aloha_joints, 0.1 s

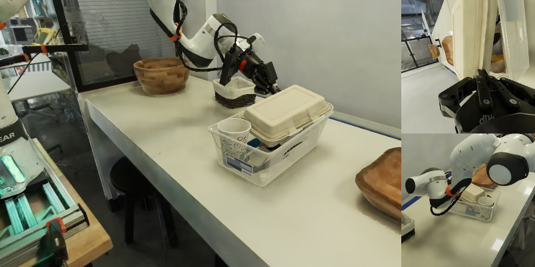R joints 3 53 -15 -78 -56 115 45, 690 -293 149, -10 -86 -49, 27 45 -85, 6. Camera 19 -694 407, 58 67 -46, 74 -67 -5
[0.059, 0.927, -0.263, -1.362, -0.982, 2.004, 0.788, 0.07]

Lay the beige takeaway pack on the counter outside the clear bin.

[0.057, 0.927, -0.261, -1.341, -0.976, 1.992, 0.769, 0.00]
